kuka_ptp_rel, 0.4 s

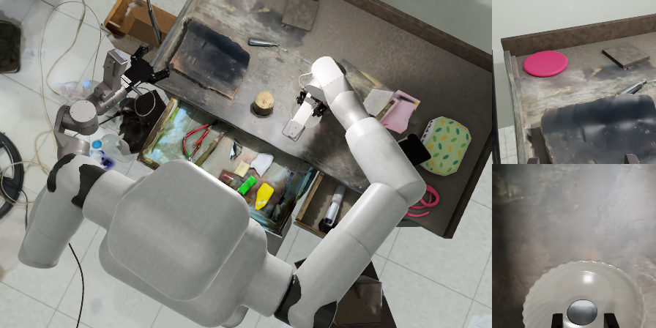R joints 81 15 -114 -62 -14 -33 58, 470 -82 29, 1 0 -100, 12 99 0, 34. L joints 44 14 -28 -123 -18 10 -31, 363 338 163, 92 -25 -29, -27 -96 -2, 70. Camera 67 -79 1259, 14 7 -99, 47 -88 0

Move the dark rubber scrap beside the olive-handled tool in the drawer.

R: PTP_REL {A1 2.27, A2 1.37, A3 0.73, A4 -3.11, A5 2.05, A6 0.33, A7 2.47}
R: GRIP(33.1)
